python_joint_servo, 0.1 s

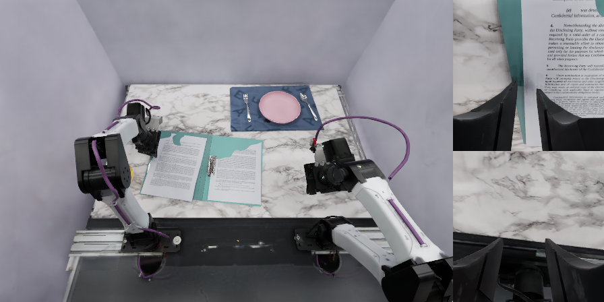R joints 10 53 42 -59 1 1, 157 -277 112, 33 5 -94, 14 -99 0, 51. L joints 8 105 67 -36 5 17, 347 350 36, 27 -4 -96, -17 -99 0, 22. Camera -108 44 852, 49 -1 -87, -1 -100 0
right.servo_j([0.167, 0.918, 0.727, -1.038, 0.015, 0.022])
right.gripper.move(0.051)
left.servo_j([0.134, 1.835, 1.172, -0.636, 0.084, 0.290])
left.gripper.move(0.022)

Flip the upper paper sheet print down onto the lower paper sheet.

right.gripper.move(0.052)
left.servo_j([0.130, 1.865, 1.132, -0.603, 0.082, 0.305])
